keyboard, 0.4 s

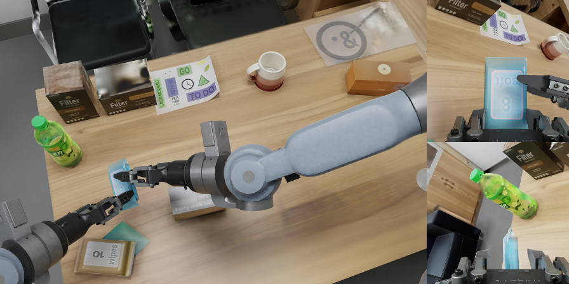R -179 716 270, -84 52 18, 54 73 42, 49. L -187 740 232, 46 63 62, 79 -61 4, 51. Camera 899, 0 90 43, 100 0 0

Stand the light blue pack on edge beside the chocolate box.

R> f1 x47 L> r1 x11
